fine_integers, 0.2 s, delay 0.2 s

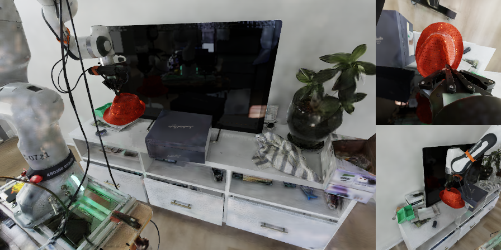R 483 231 283, 0 -1 -100, -35 94 0, 2. Camera -167 -636 695, 71 45 -54, 50 -86 -6
48304,23123,28321,5587,-30869,92,241

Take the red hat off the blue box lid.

48050,26382,23561,7027,-30581,80,0
